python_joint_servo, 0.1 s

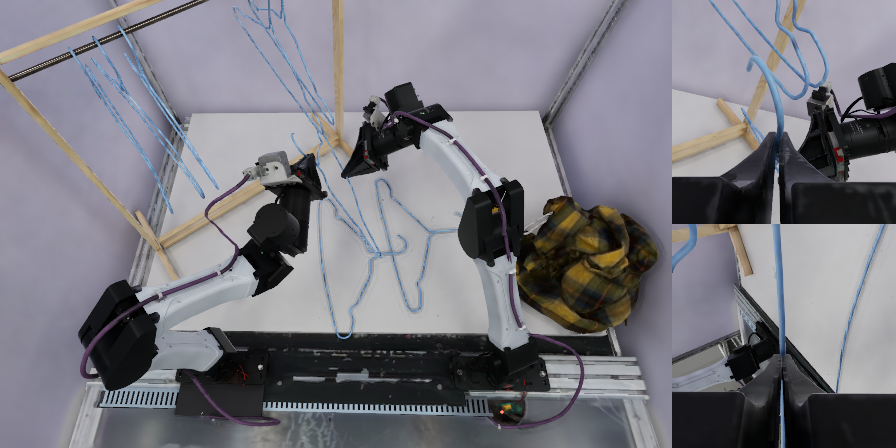R joints 24 133 128 -53 -48 34, 414 32 191, 0 82 -57, 7 -57 -82, 3. L joints -48 72 41 47 -44 -10, 342 105 328, 98 -3 20, -11 -92 38, 4. Camera -160 16 962, 49 4 -87, 3 -100 -3
right.servo_j([0.412, 2.329, 2.229, -0.933, -0.842, 0.596])
right.gripper.move(0.003)
left.servo_j([-0.831, 1.249, 0.718, 0.821, -0.776, -0.181])
left.gripper.move(0.004)

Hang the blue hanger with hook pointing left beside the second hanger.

right.gripper.move(0.017)
left.servo_j([-0.832, 1.250, 0.706, 0.834, -0.777, -0.181])
left.gripper.move(0.000)
